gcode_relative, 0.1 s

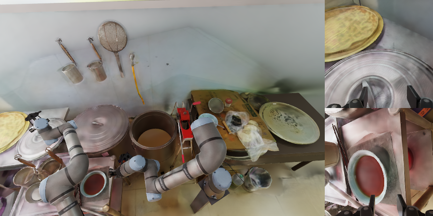R 336 277 165, 29 56 -78, -36 -69 -63, 35. L 987 713 193, 65 40 -65, 49 -87 -5, 59. Camera -105 140 1198, 60 -30 -74, -45 -89 0

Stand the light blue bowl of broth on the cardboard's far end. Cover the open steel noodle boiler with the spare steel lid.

T1 G91 G1 X0.2 Y2.2 Z-2.7 A0.0 B0.0 C0.0 S34.7
T2 G91 G1 X-1.1 Y2.3 Z-3.1 A-0.1 B-0.2 C0.5 S56.7
